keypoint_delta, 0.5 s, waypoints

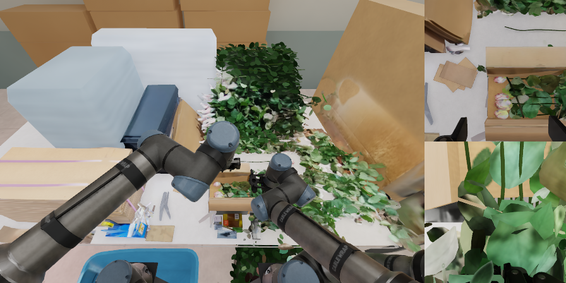R 260 842 395, 1 100 1, 2 -1 100, 5. L 24 573 386, -1 94 34, 100 0 1, 87. Camera 947, 0 73 68, 100 0 0

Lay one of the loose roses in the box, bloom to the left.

R501507500500500503499500494 L501500500499500501499499501
